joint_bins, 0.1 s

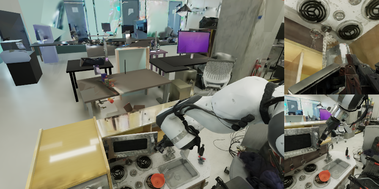R joints 54 16 -34 -132 89 162 -100, 568 178 323, 43 36 -83, -65 76 0, 4. Camera 37 474 991, 82 -32 -47, -36 -93 0

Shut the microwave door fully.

124 132 130 133 120 127 137 5
